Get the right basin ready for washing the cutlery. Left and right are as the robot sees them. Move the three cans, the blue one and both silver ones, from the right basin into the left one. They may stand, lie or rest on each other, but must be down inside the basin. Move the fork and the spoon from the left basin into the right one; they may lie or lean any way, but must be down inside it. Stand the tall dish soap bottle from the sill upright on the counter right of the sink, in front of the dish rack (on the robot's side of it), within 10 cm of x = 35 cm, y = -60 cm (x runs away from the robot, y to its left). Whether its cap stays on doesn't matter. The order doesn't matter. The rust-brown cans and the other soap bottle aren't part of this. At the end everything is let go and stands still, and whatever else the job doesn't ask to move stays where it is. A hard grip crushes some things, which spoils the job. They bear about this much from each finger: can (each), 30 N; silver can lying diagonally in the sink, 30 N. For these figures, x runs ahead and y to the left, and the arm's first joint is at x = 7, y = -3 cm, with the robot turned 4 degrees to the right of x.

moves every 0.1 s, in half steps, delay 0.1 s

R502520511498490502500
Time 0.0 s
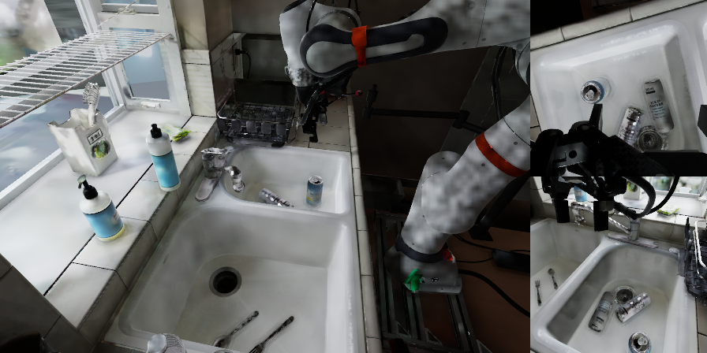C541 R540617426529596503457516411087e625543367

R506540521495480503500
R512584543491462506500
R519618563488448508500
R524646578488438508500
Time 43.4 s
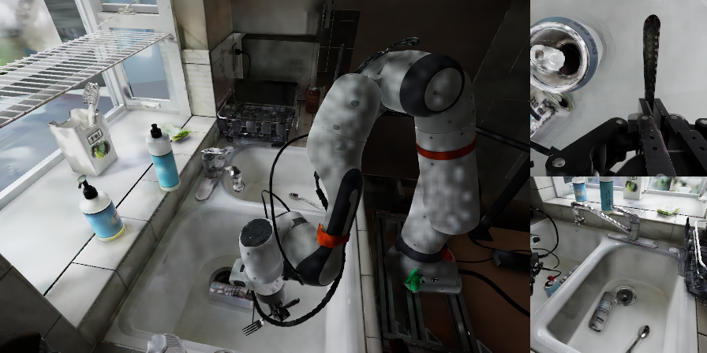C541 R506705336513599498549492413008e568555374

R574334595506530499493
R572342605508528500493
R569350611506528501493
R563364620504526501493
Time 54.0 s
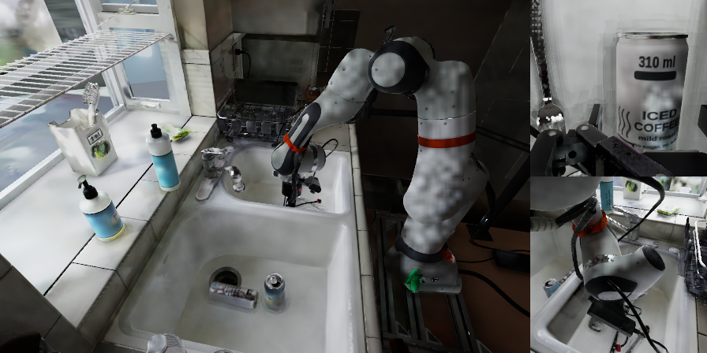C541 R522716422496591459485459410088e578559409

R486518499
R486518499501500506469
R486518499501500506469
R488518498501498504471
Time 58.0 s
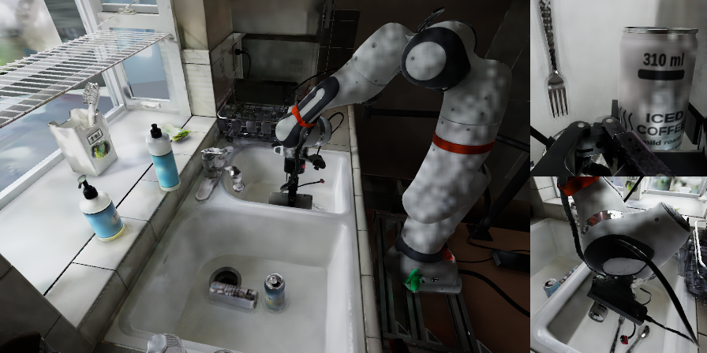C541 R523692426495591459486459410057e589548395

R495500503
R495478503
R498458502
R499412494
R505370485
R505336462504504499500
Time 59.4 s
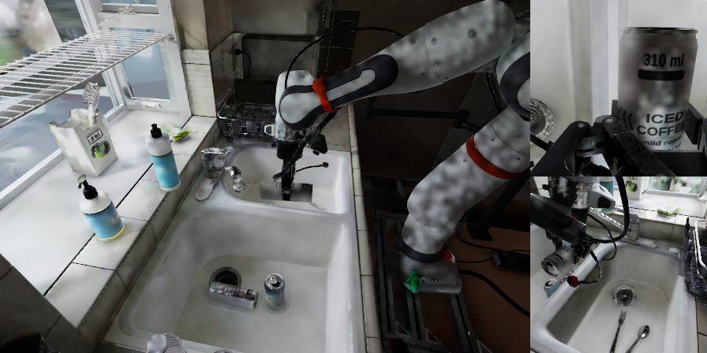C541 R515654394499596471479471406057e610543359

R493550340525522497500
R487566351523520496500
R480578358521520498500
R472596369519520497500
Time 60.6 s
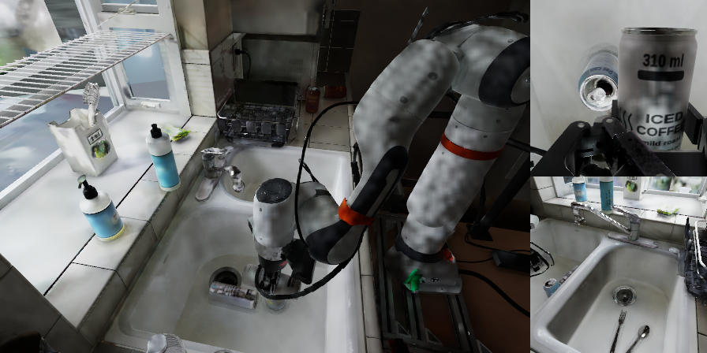C541 R502688343501600502465502407057e586546369

R452660410491510494500
R453672412493508493500
R452672418495508493500
R460650442497506495500
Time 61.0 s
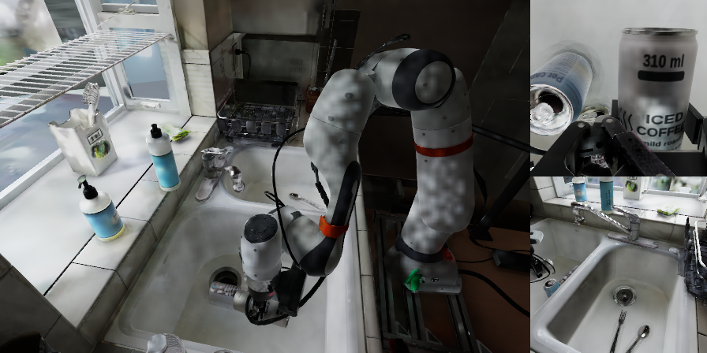C541 R496708333502600499462500407057e562559381

R467628461498506498500
R476594477
R482564486
R486534489
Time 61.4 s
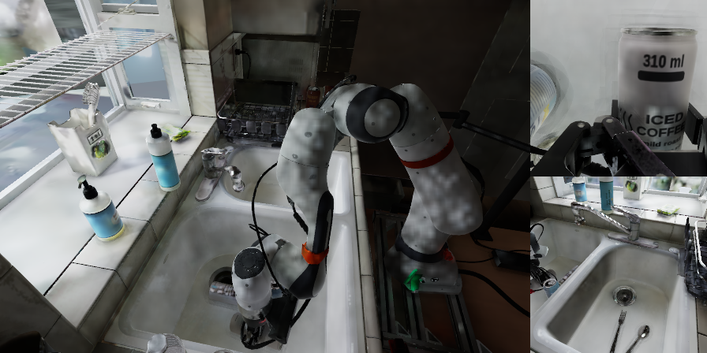C541 R493728328505600499461501408057e547574379

R487512492
R489500492499504504517
R493496493499502504517
R495496493500502502515
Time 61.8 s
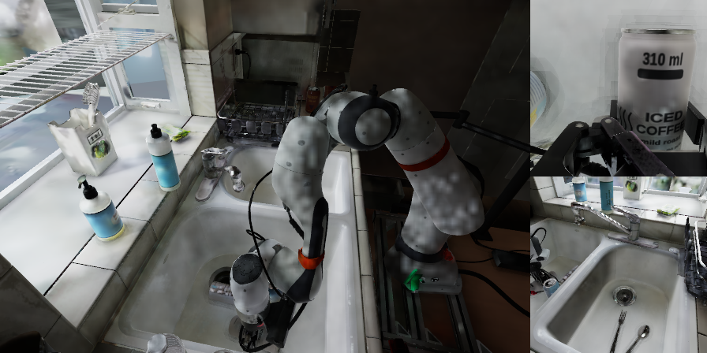C541 R492731328505600499461501408063e544577378

R497496493500502502506
R497496495
R499498496
hold
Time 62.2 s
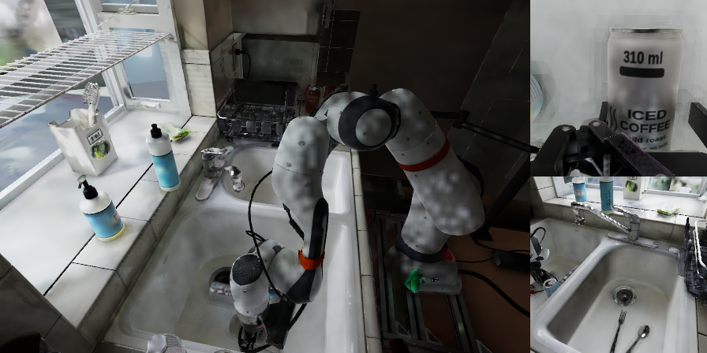C541 R492731327504600499460500408074e544577378

hold
hold
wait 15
R500476502
R500456502
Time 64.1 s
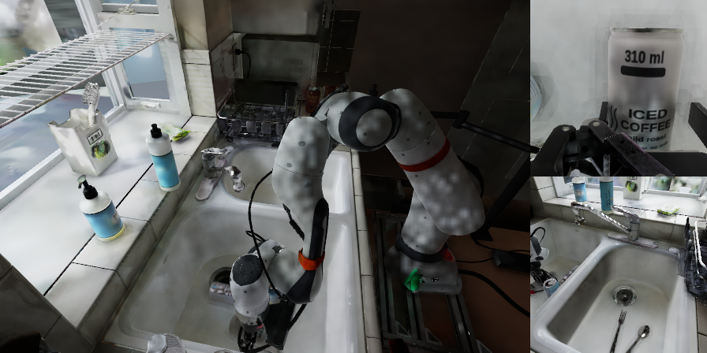C541 R491731327504600499460500408074e545577378

R492414513
R488378522
R475354548501500496514
R463344566501498496514
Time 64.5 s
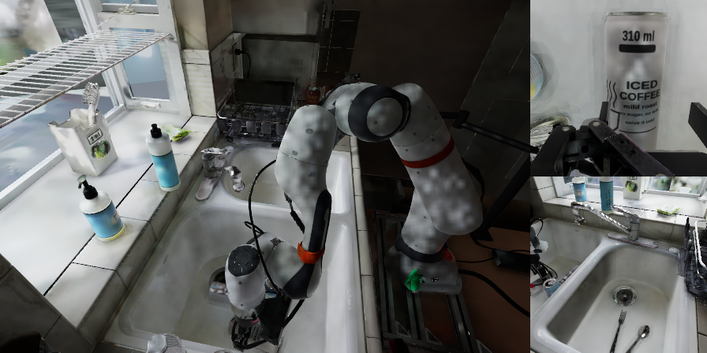C541 R486720327501600498459499409075e549571379

R459346580503498496512
R456352581501496496500
R453356577500494498500
R448356572500494500500
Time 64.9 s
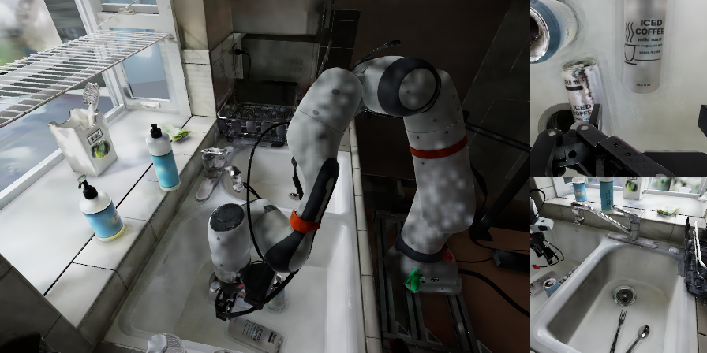C541 R477697339499600500459499409088e561560383

R446356571501492504500
R444356569501492506500
R446356569500492508500
R446356571500490510500
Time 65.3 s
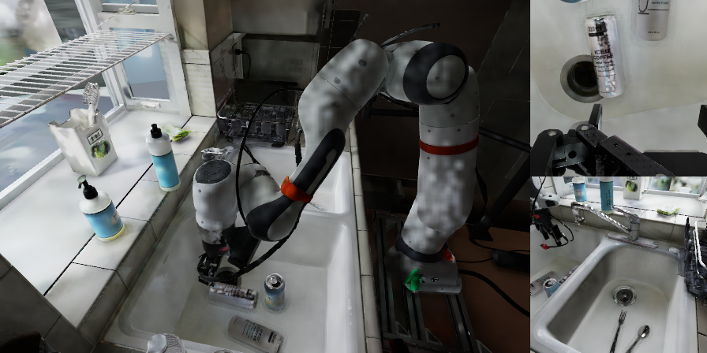C541 R466675351493600502460499408088e570553382

R446356573501490514500
R447358576503488517500
R453358579503488519500
R458360582504486521500
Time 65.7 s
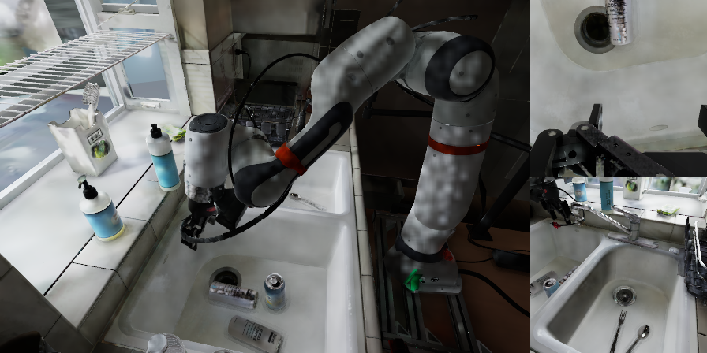C541 R455653363481598505464497407088e579549379

R463362587506486523500
R465364591507486526500
R466366595509486530500
R467368602508484534500
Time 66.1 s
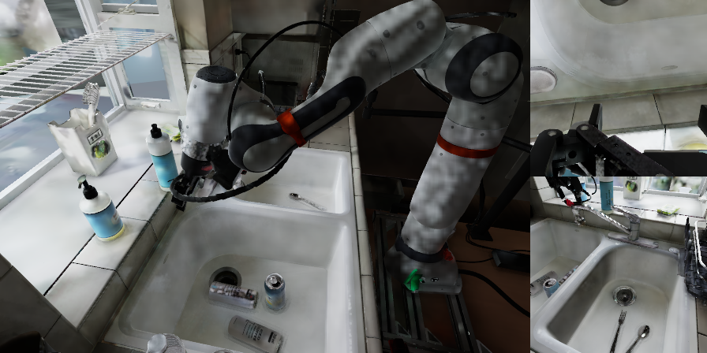C541 R448632377467594508469497405088e586546375

R472372607509484536500
R476374609511484537500
R483392601512486533500
R487408589511488528500
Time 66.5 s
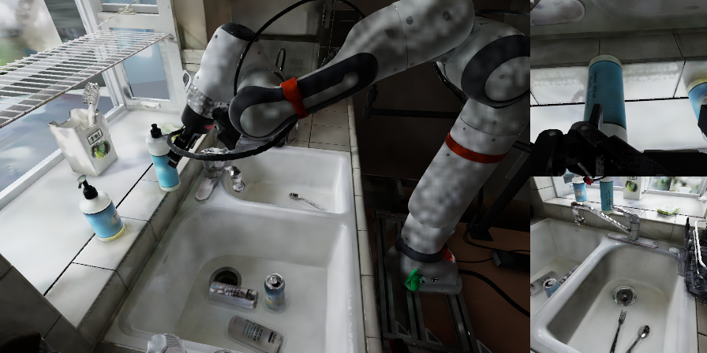C541 R442610393448585511475498403088e593544371

R494438566508490522500
R495460548507490516500
R499486528502492509500
R501504514501494504500
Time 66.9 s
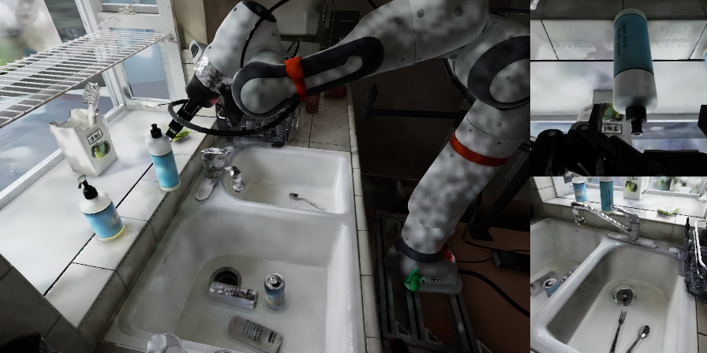C541 R440597403438577514478500402088e596543369

R503514507
R503516505
R503516505
R503516505
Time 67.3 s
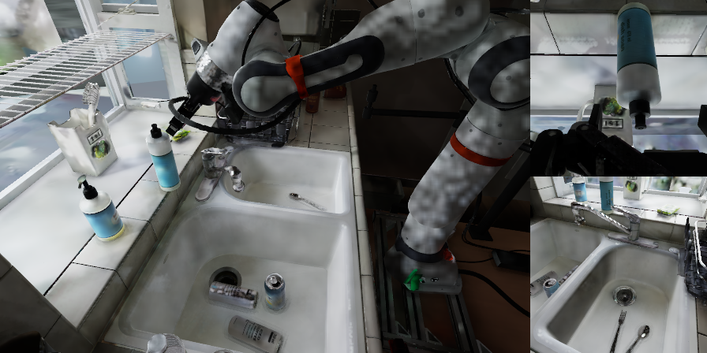C541 R440597404436576514479500402088e596543369

R503512505
R501508504
R499504504
hold
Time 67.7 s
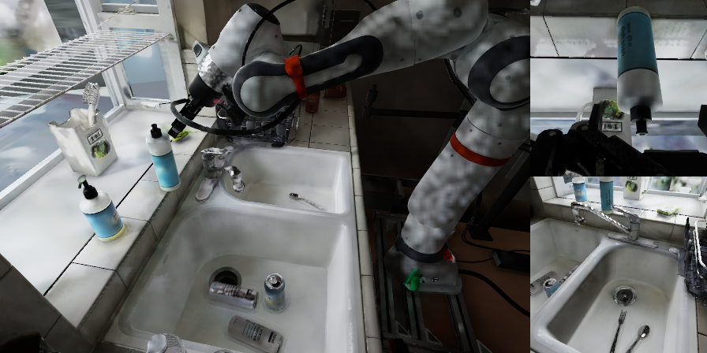C541 R441598404436576513481500402088e596543369

hold
R499500496
R499500496
hold
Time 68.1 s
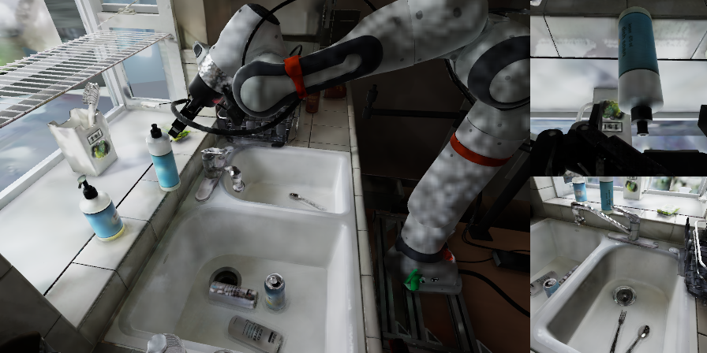C541 R441598404436576513481500402088e596543369

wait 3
R481514503
R464530506
R435558510
R410580516
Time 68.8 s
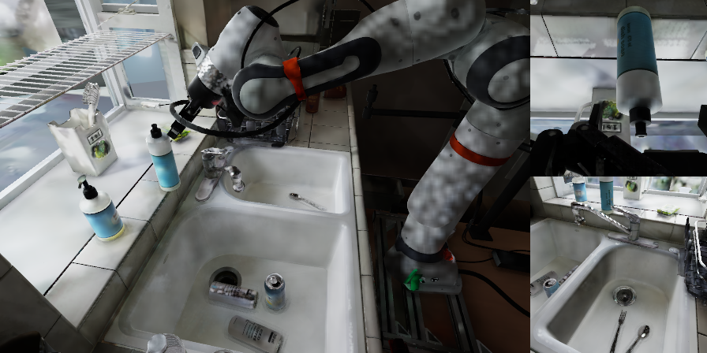C541 R440600404436576513481501402088e595543370

R399588518
R395586517494500499500
R414570514494500501500
R431554508494500501500
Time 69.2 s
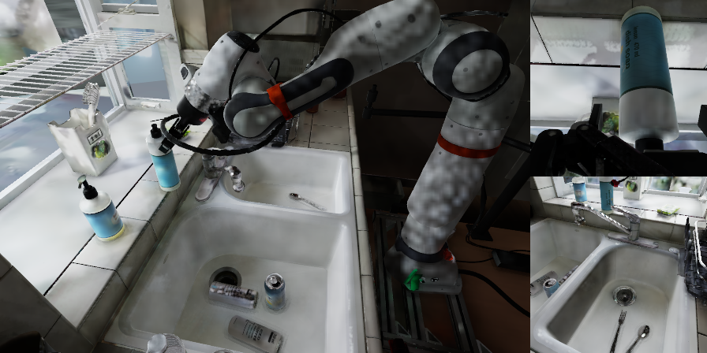C541 R430612406437577514481502402088e586546380

R452532505
R467514502
R475504501
R481500503
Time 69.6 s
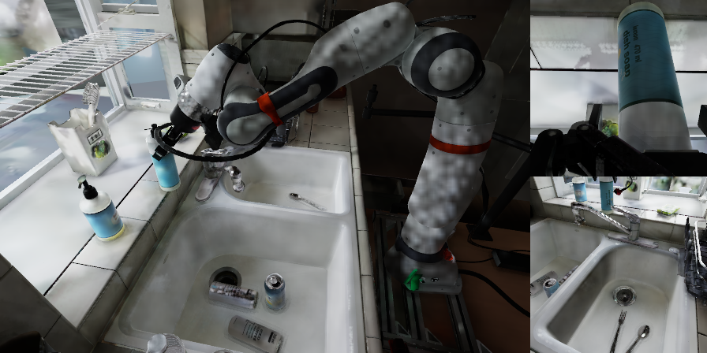C541 R426618407437577511482499402088e580549386

R483502503500504500460
R485506503500504500460
R485508503500502500460
R489508502500500498460
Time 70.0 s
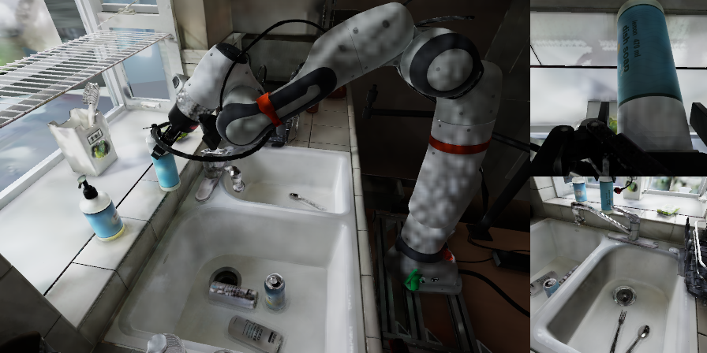C541 R424617407436576512481500402071e579549386

R493504503500500498460
R498502502500500498460
R502502500500500498460
R504502501500500498460
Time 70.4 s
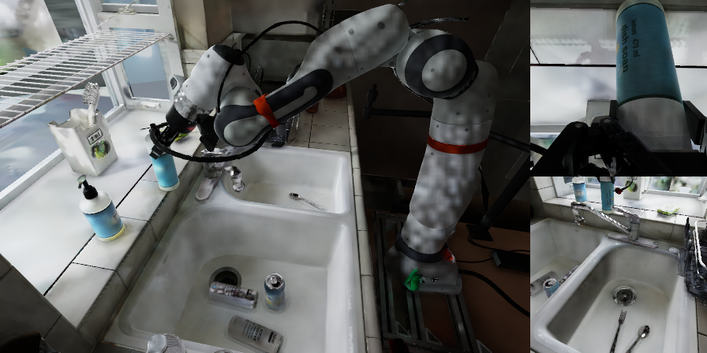C541 R423618407436576512481500402060e578550387

R504502499
R504502499
R504502499
R504502499
R504502499
R504502501
R504502501
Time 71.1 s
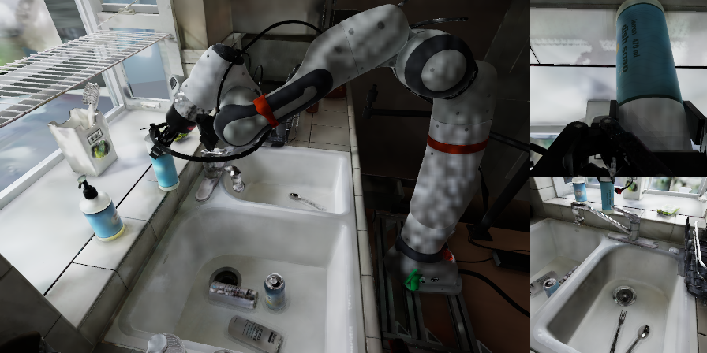C541 R423618407437576512481500402060e578550387

R504502501
R504502501
R504502501
R504502501
R504502501
R504502501
R504502501
R504502501
R504480501
R506458501
R523428519
R538398534
R568376560501498506490
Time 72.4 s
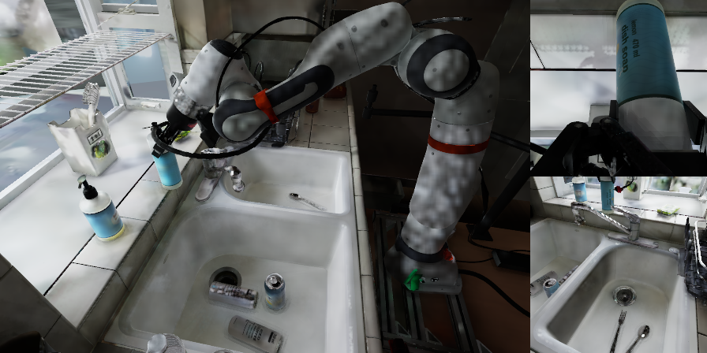C541 R425616409439579512480500402060e580549386

R593368578502498509490
R615378591505498507490
R631394596507500507490
R640412597507500507490
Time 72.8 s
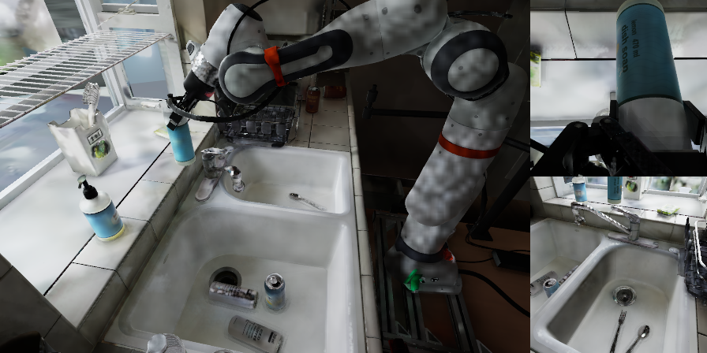C541 R437601421439579510480497402060e589545379

R644424600507500507490
R648438601507500507490
R648446603509500508490
R648458601509500508490
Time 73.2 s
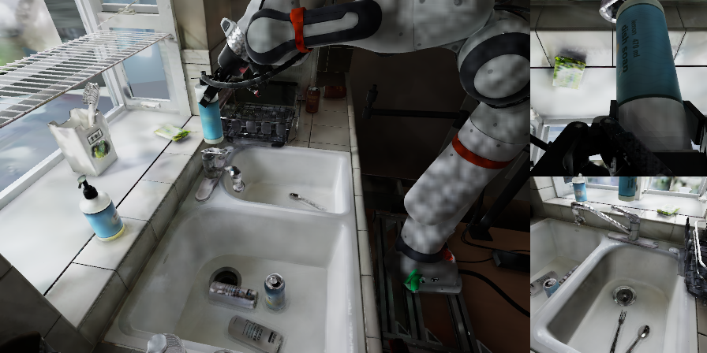C541 R458593437440579510480497402060e600542370

R648468601507500507490
R646476599507500507490
R644482598506500509490
R642484600506500509490
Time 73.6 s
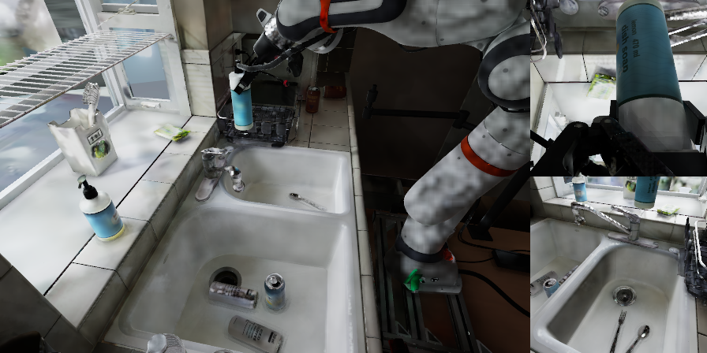C541 R481591453440579510480498402060e608542365

R642486600506500509490
R640486599506498509490
R638484601506498509490
R635486603508500510490
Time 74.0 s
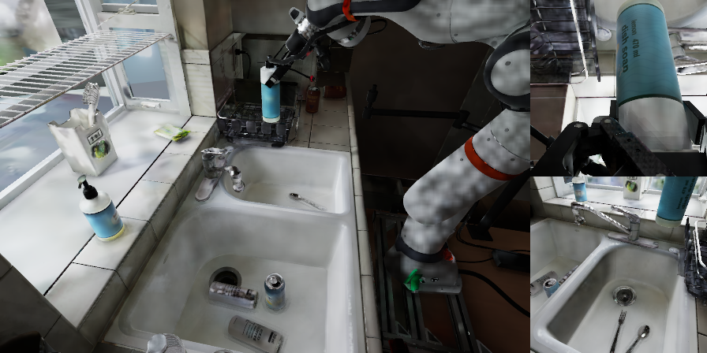C541 R504592469440579510480497402060e613542364

R631490604508500510490
R627500605508500510490
R624510609507500507490
R617528615507500507490
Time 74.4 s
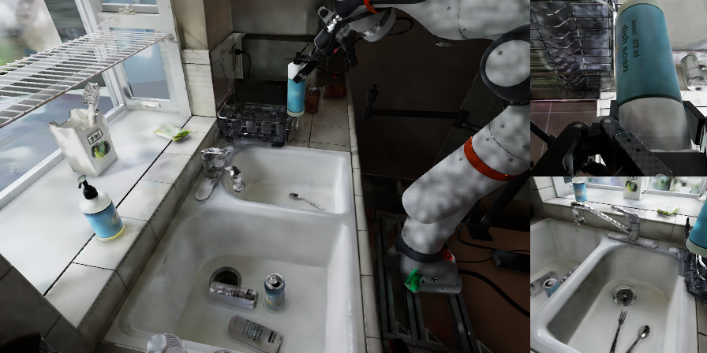C541 R527595483439579510480497402060e615542367

R612540621507498507490
R603554625507498507490
R596564630509500506490
R588578630509500506490
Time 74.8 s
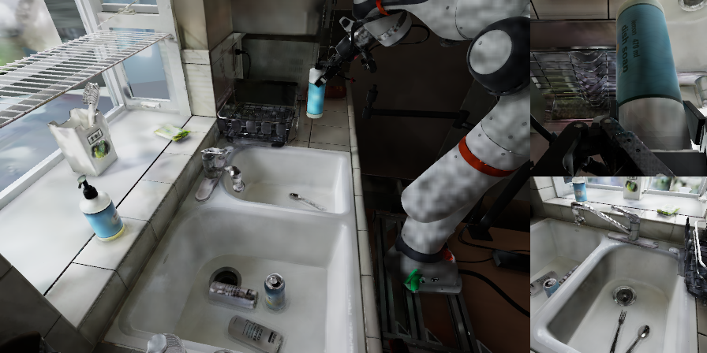C541 R547604496438578510480496402060e615542374

R582588629509500504490
R573598621507500503490
R567606618507500503490
R543598596507500503490
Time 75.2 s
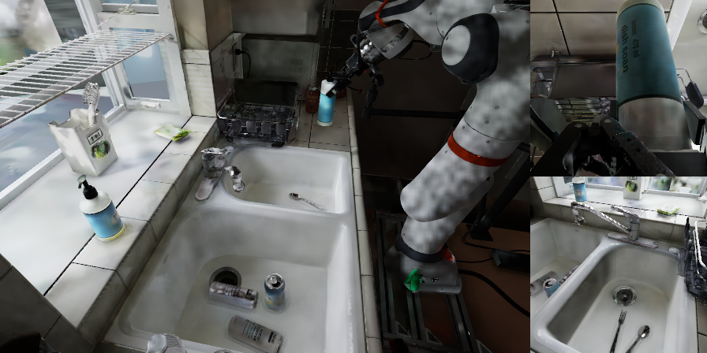C541 R561621509438578510480496402060e611543386

R526590576509500504490
R508564556510500502490
R501540547512502502490
R500512545514504503490
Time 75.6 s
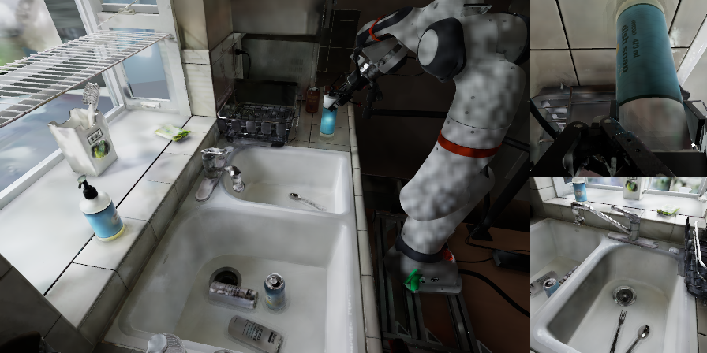C541 R566638515437578507482494402060e607546397

R502494545514504503490
R504492542512504500490
R504492542512506500490
R505492540512506500490
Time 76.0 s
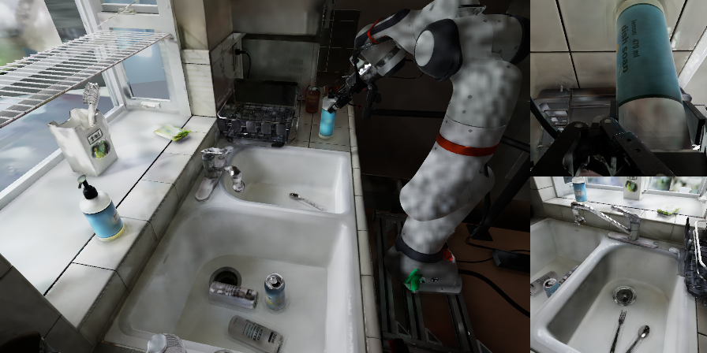C541 R565639515437577507483494402060e606546399

R505492540512506500490
R502492533510504500490
R500494522506502501490
R500496512
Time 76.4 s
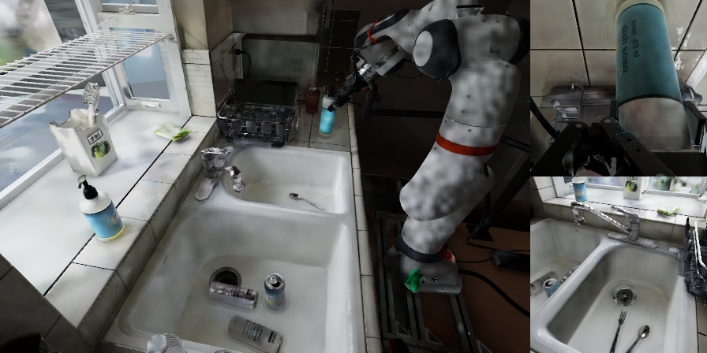C541 R566638519437577511481498402060e606547399

R499498506
hold
hold
hold
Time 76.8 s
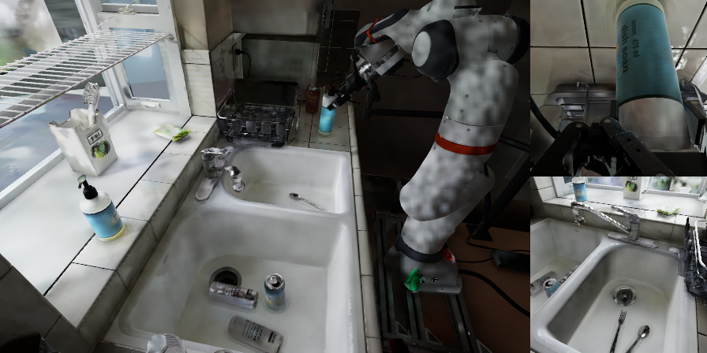C541 R566638520437577512481499402060e605547400

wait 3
R500506498
R500512498
R500518498
R500522498
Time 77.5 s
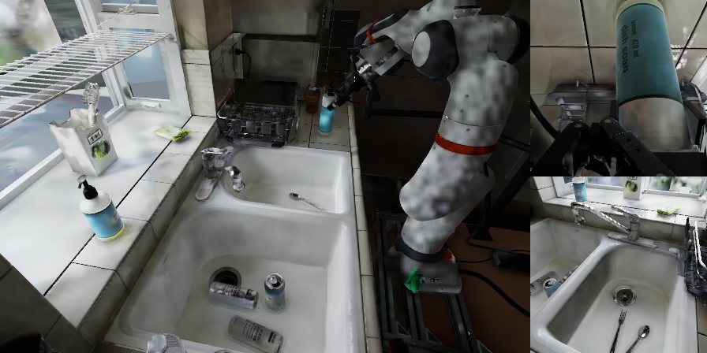C541 R566638520437576512481499402060e605547400

R501518496
R501514496
R501514494
R503514494
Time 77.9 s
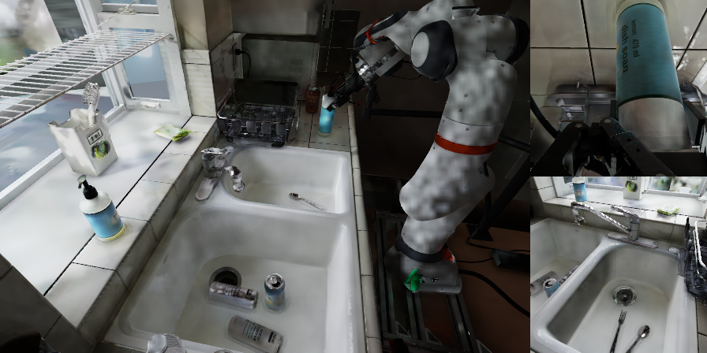C541 R566639521436576512481499402060e605547401

R503516494500500498528
R503516494500500498528
R503516494500500498528
R501514494500500498522
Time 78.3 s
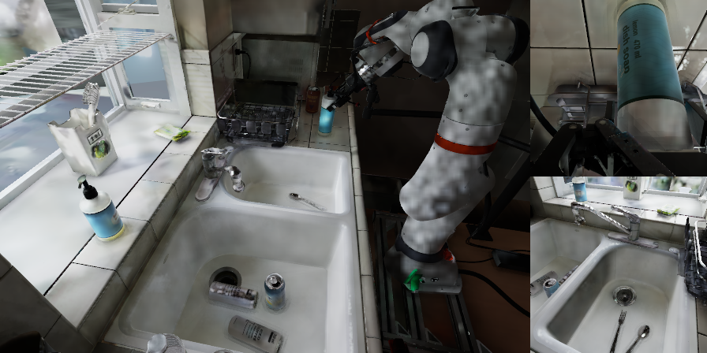C541 R566640521437576512481500402071e605547401

R514494490500500500513
R526474491
R552436485
R573404479
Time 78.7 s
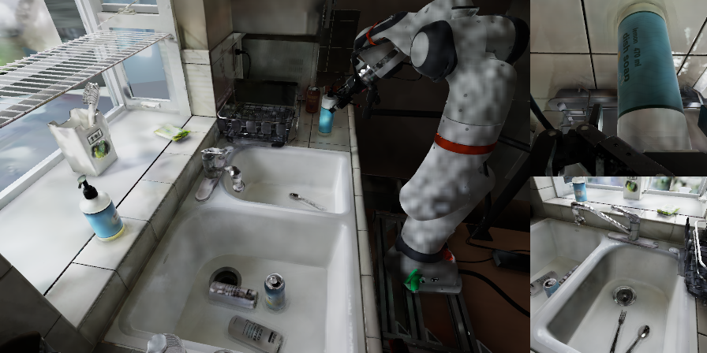C541 R567640521437576513480500402088e606547400

R583388471
R584384467
R565406467494498499500
R548430470493498497500
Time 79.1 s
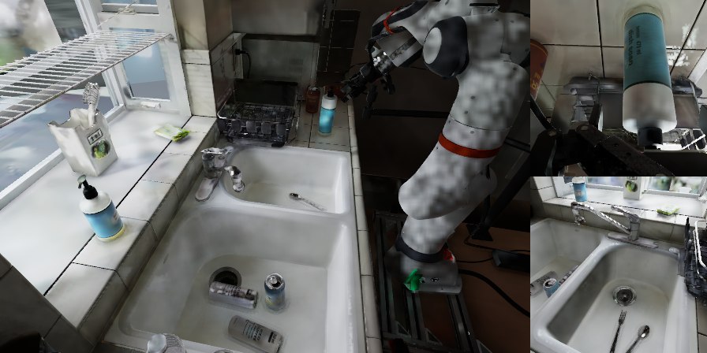C541 R579627520436575516480503402088e610545395

R527460475491498496500
R514480480491498496500
R510492481491498496500
R509494483491498496500
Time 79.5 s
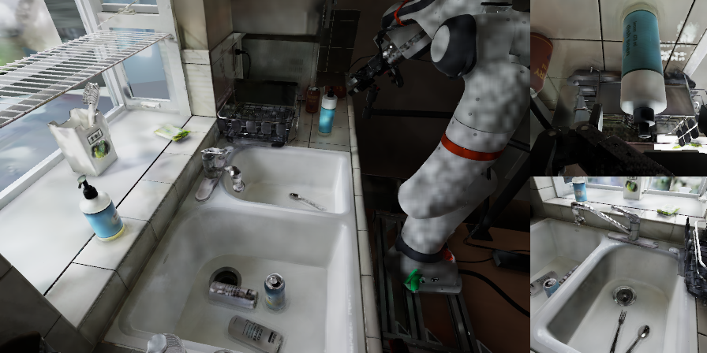C541 R582621519435575516480504402088e612544392

R509494483491498496500
R509494483491498494500
R508492489493500497500
R505492495
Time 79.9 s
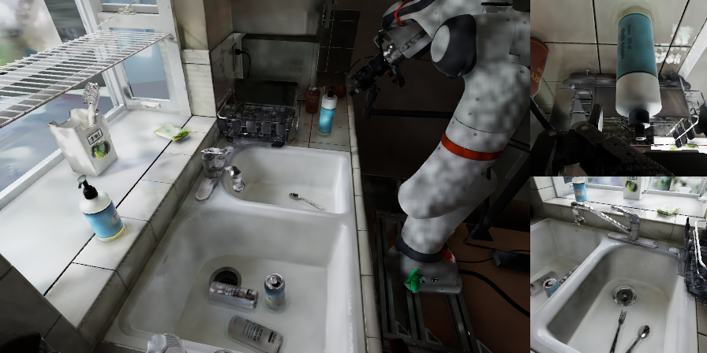C541 R583621517436576513481501402088e612544392

R501494496
hold
hold
hold
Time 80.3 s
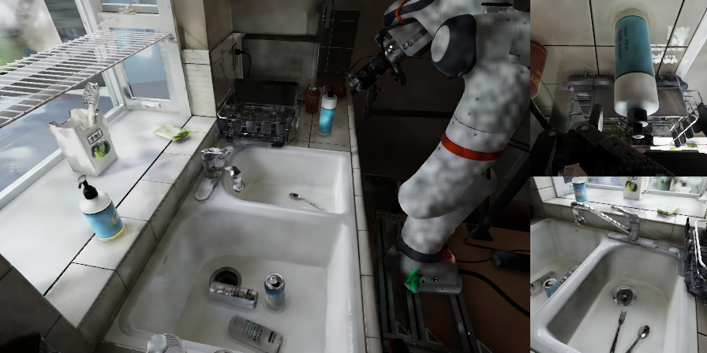C541 R584620517437576512480499402088e612544392

hold
hold
hold
hold
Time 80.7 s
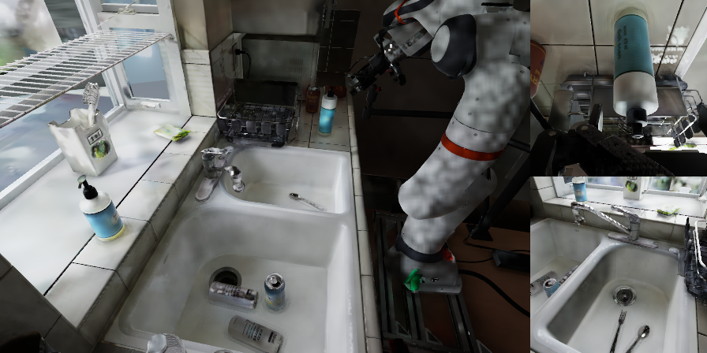C541 R583620517437576512481499402088e612544392

hold
hold
hold
hold
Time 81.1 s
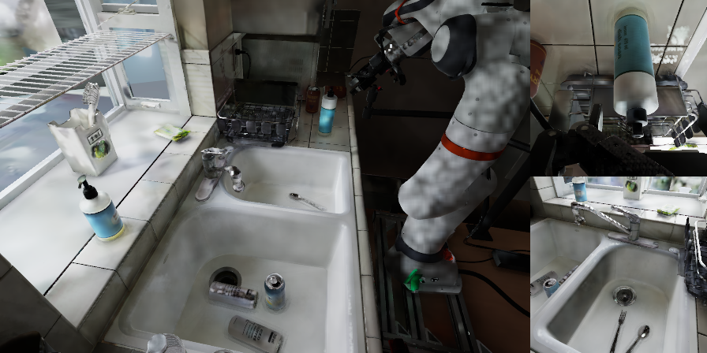C541 R583620517437576512480499402088e612544392

hold
hold
hold
hold
